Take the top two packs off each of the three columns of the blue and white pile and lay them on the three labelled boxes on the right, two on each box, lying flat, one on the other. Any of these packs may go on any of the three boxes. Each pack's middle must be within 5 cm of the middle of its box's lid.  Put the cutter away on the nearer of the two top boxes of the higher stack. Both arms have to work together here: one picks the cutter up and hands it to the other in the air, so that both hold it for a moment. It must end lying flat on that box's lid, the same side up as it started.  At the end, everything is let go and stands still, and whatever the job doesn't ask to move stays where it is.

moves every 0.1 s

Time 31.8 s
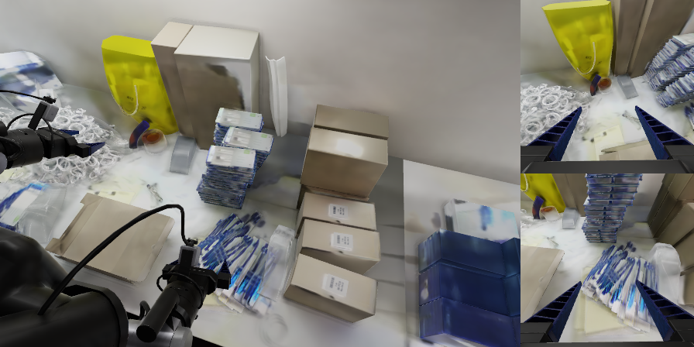C555 R465691316512560579599500486104e448626201 L375657396536556574590500457104e333655297

R504495507500500500481
R507491514499500500481
R515481530499500500490
R520474540498500501500
R525465550499499501500
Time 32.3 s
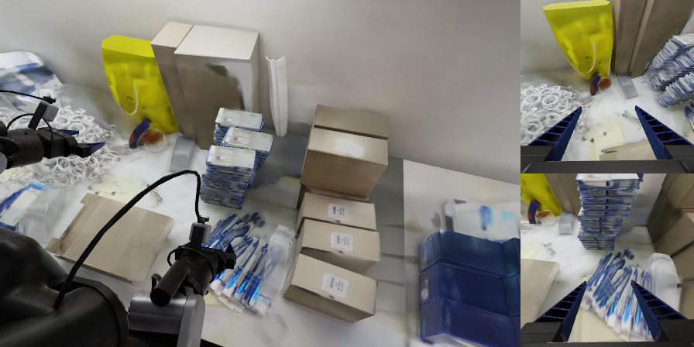C555 R472684328510564576599501486085e458636212 L375657396536556574590500457104e333655297

R527463554499499500500
R529462556498499499500
R528464555498499500500
R527466551498500500500
R525470546
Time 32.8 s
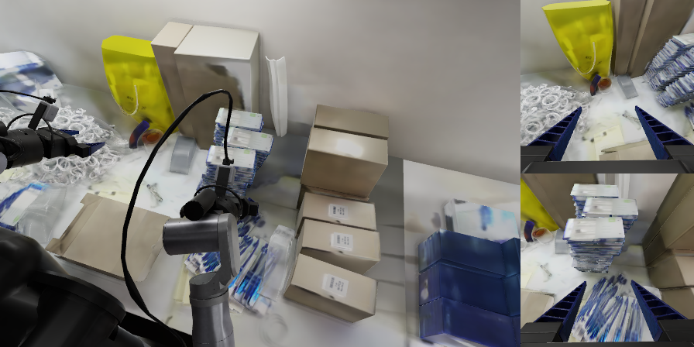C555 R485667354509567573599501487085e481645246 L375657396536556574590500457104e333655297

R518477534499500500500
R513485523
R507493511
R502498503
hold
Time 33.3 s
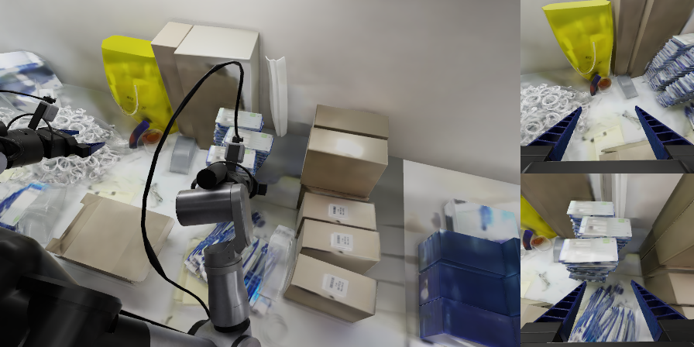C555 R489662362508568573599501487085e486643258 L375657396536556574590500457104e333655297

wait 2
R500506506
R499511513
R497515521500499501500
R497516525
R500510522
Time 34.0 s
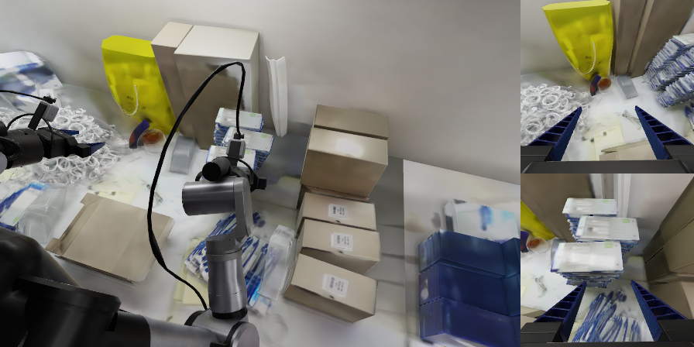C555 R489667370508568573599502488085e485644263 L375657396536556574590500457104e333655297

R501504519
R502500517
R501500516
R500499510
R500500503
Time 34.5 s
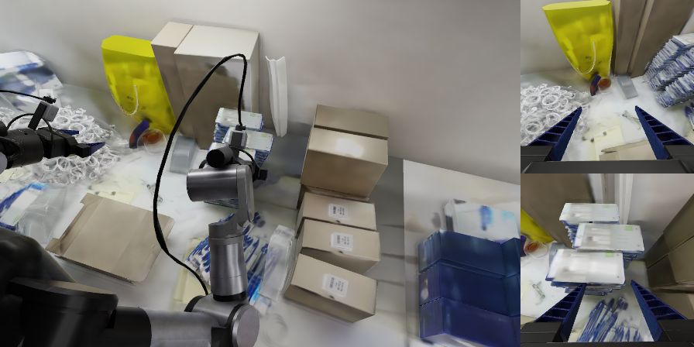C555 R489668378508568573599502488085e485643270 L375657396536556574590500457104e333655297

hold
hold
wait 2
R500500501500499500465
R500499501500500500465
R500499500500500500478
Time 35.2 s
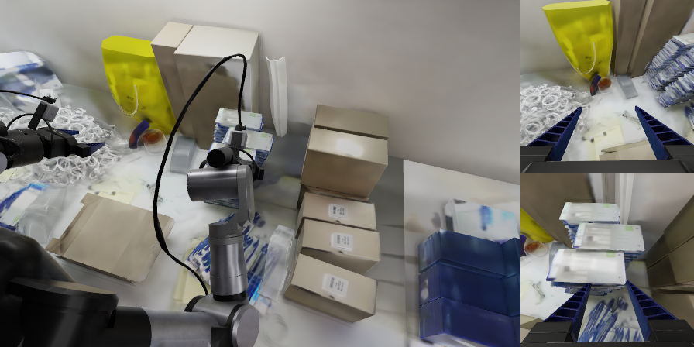C555 R489668378507568573599502488067e485643270 L375657396536556574590500457104e333655297

R500499500500500500484
R499496494500500500484
R498494488500500500484
R499493486
R499493485
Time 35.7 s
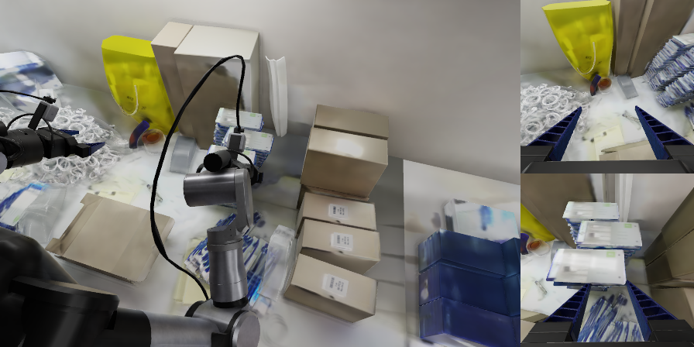C555 R489666373507568573599502488067e485643267 L375657396536556574590500457104e333655297

R500495491
R500498497
hold
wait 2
R506499494499502500490
R512498488499504500490
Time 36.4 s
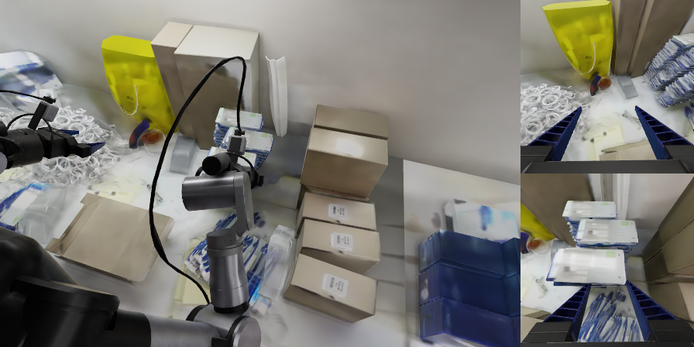C555 R490665370509569572599502486067e486643264 L375657396536556574590500457104e333655297

R525498479499506499490
R534499472498508499490
R545500469498508499490
R551501470499506499490
R558505473499503499490
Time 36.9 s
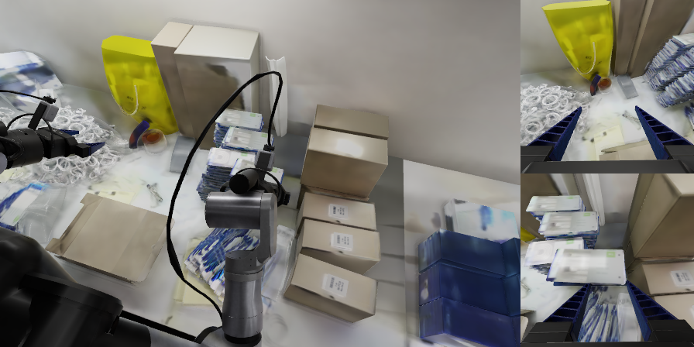C555 R510665356517570569597500476067e490640253 L375657396536556574590500457104e333655297

R559508476
R562508479499499500490
R561509480500498500490
R563509480500499500490
R561511480499498501490
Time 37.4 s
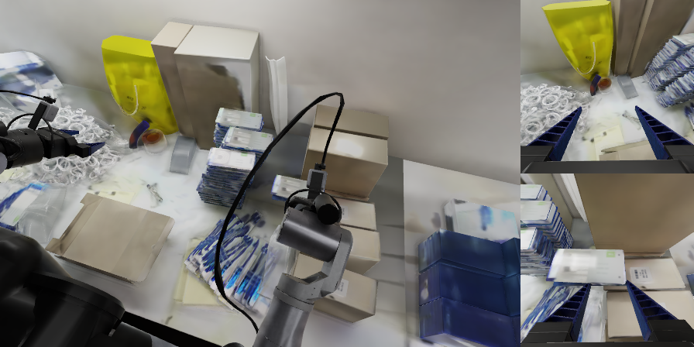C555 R537669347514571569598500481067e497632246 L375657396536556574590500457104e333655297

R562513483
R561516485500500500490
R553520490
R547521493500501501487
R528521497500501502487
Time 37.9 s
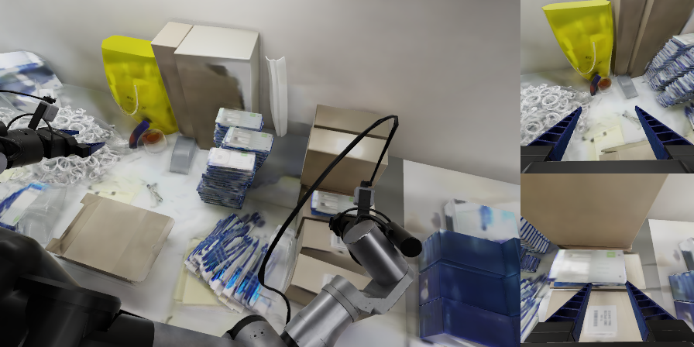C555 R566679341512571569599499484064e505624255 L375657396536556574590500457104e333655297

R514518498500502501487
R503510500
R500504501
hold
hold
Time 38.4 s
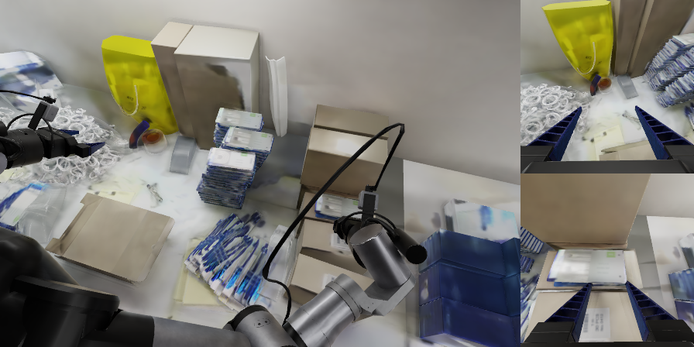C555 R569682341513571569598500482064e505623258 L375657396536556574590500457104e333655297

hold
hold
R499501500500500500514
R499500500500500500512
R499494494500500500508
R498489489
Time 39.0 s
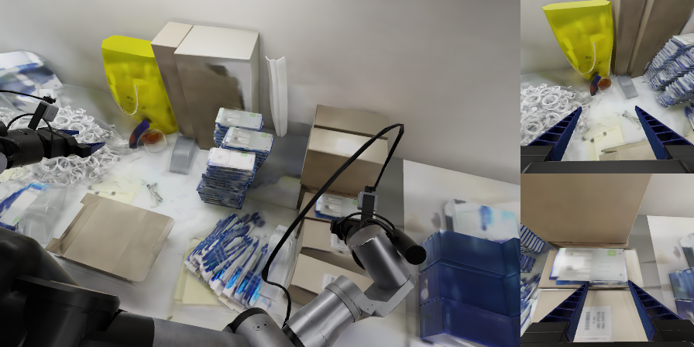C555 R568682340512571569598500482075e505624257 L375657396536556574590500457104e333655297

R483484496
R467481506500501500500
R452482516500501500500
R446483522501501499500
R442484525501501499500
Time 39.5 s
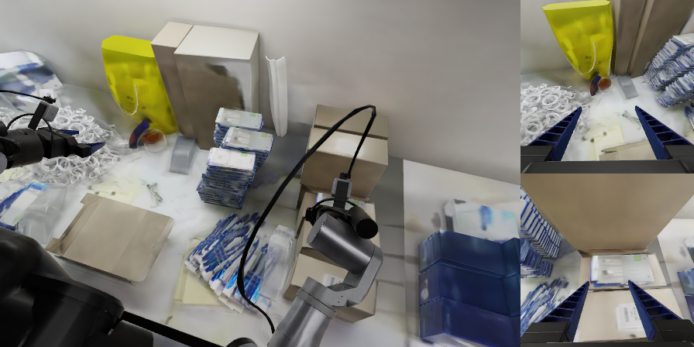C555 R549673345516571569597501477075e500629247 L375657396536556574590500457104e333655297

R443484524500501499500
R443484524500501499500
R443483525501501500500
R443484528
R444485530501500500500
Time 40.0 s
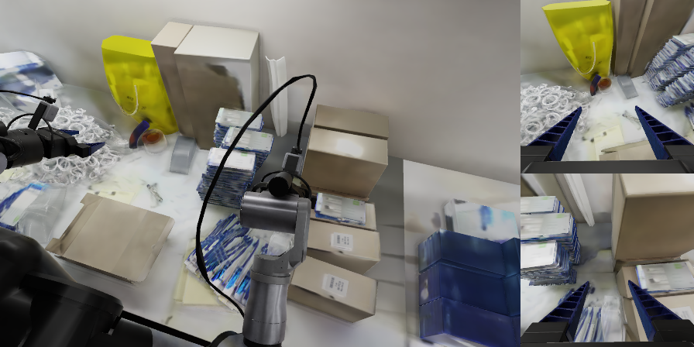C555 R521666358518571568596501473075e496634253 L375657396536556574590500457104e333655297

R448489537
R452491543502497501500
R461496543503496502500
R471501541502496502500
R483503531502497502500
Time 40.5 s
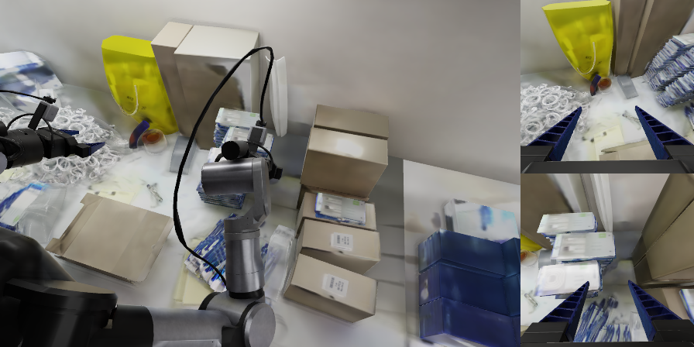C555 R502663376514569571597503477075e492637270 L375657396536556574590500457104e333655297

R490502522502498501500
R497502510
R498500503
hold
hold
R503503508500499500510
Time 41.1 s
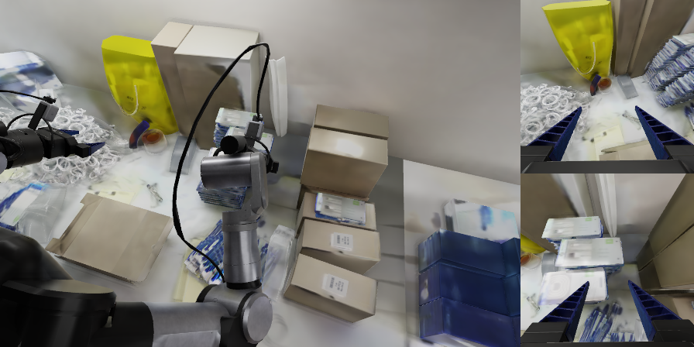C555 R500664383512568572598504480077e491637274 L375657396536556574590500457104e333655297

R504506515501498500510
R504505518501499501506
R503503518
R503500517
R502500515
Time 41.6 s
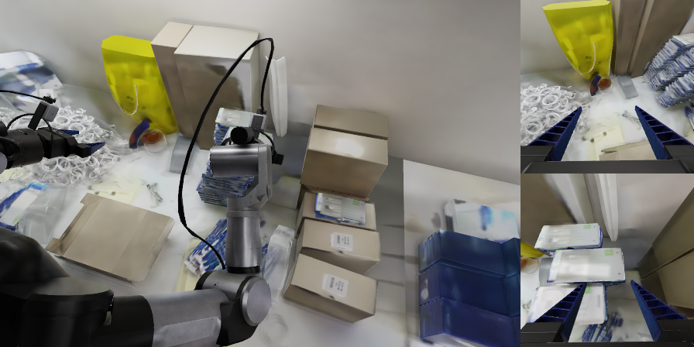C555 R502666391511567573598505481085e490635280 L375657396536556574590500457104e333655297

R501500509
R500500503
hold
hold
hold
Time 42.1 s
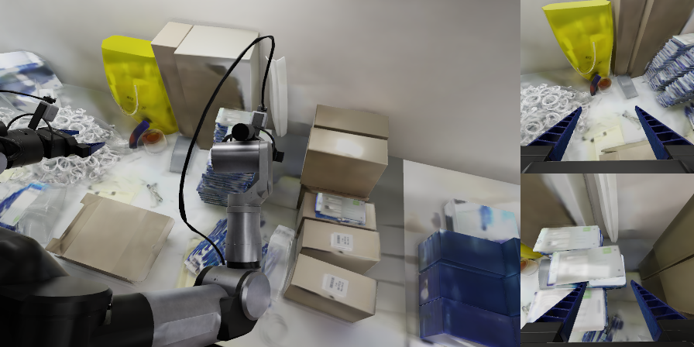C555 R502666393511567573598505481085e490634282 L375657396536556574590500457104e333655297

R500500500500500500465
R500499500500500500465
R500499500500500500478
R500500500500500500486
R499498493500500500486
